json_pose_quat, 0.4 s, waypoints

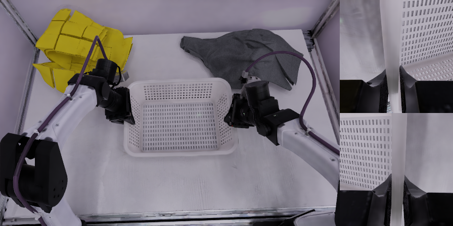R 352 -161 76, 55 27 -79, 2 -95 -31, 13. L 354 164 80, 14 -33 -93, -1 -94 33, 12. Camera 35 32 856, 40 0 -92, -3 -100 -1
{"right": {"position": [0.352, -0.161, 0.076], "rotation": [0.154, -0.946, 0.036, -0.283], "gripper": 0.013}, "left": {"position": [0.354, 0.164, 0.080], "rotation": [0.168, 0.983, 0.008, 0.071], "gripper": 0.012}}

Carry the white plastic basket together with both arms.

{"right": {"position": [0.352, -0.164, 0.074], "rotation": [0.164, -0.944, 0.049, -0.281], "gripper": 0.053}, "left": {"position": [0.352, 0.159, 0.078], "rotation": [0.171, 0.982, 0.021, 0.077], "gripper": 0.052}}
